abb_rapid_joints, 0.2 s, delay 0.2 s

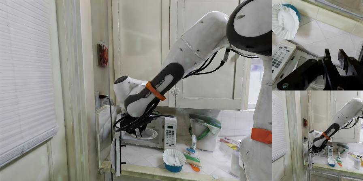R joints 27 -8 -12 -135 -35 128 63, 511 48 238, 19 -39 -90, 47 84 -27, 18. Camera -78 423 561, 85 -52 -11, -52 -85 0
MoveAbsJ [27.4,-7.8,-12.1,-134.5,-35.5,128.0,63.3], vmax, fine, tool0;
g_MoveTo 18.2;

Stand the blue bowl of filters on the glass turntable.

MoveAbsJ [25.2,-14.0,-13.6,-145.6,-49.8,131.9,51.0], vmax, fine, tool0;
g_MoveTo 36.0;
